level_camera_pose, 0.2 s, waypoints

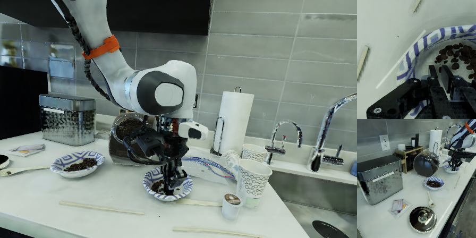R 2 278 365, 1 100 -3, -47 3 88, 15. Camera 301, 2 18 98, 99 -11 0
R501570341501600497453503588015

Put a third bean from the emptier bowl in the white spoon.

R501570343499600499451500587015
